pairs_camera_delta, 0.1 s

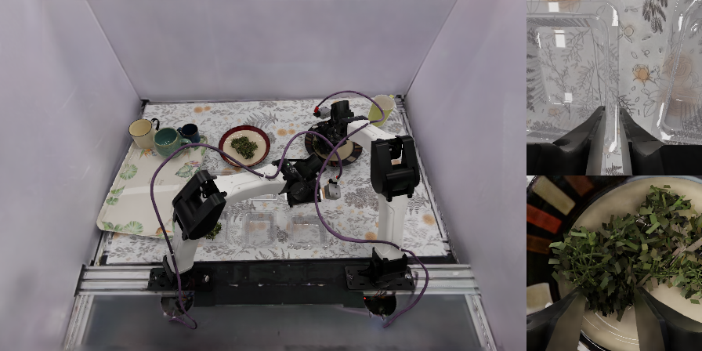R 245 -107 1129, -23 6 97, 87 -43 23, 41. L 120 84 966, 39 34 85, 2 92 -38, 11. Camera 944, -2 -51 -86

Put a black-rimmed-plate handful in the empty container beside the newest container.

R: position x=+2 y=+11 z=+5 rotation rx=-1.9 ry=+0.9 rz=-0.4 grip=-6 | L: position x=+10 y=+0 z=+12 rotation rx=+1.2 ry=+2.5 rz=+0.4 grip=-7
